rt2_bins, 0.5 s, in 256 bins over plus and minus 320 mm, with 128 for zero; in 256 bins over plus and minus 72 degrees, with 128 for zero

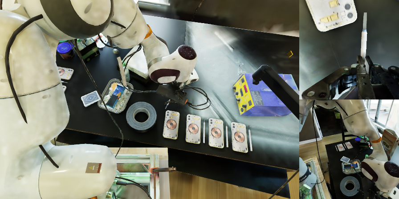R 382 -334 50, 0 0 -100, 46 89 0, 8. Camera -10 -188 809, 44 -3 -90, 0 -100 4

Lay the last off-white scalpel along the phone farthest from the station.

0 110 121 129 128 128 49 255
